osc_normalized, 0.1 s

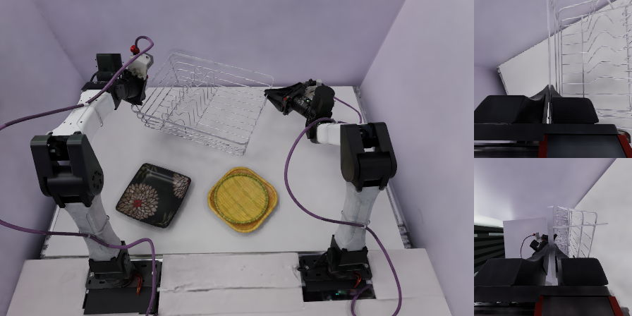R 531 -142 197, 75 67 -4, -3 -2 -100, 11. L 547 289 176, 76 -21 -62, -39 -90 -18, 3. Camera -123 2 852, 52 -3 -85, -3 -100 2

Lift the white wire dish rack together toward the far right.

[-0.002, -0.085, -0.006, 0.001, 0.000, 0.010, 1.00, -0.013, -0.086, -0.004, 0.001, -0.003, 0.008, 1.00]
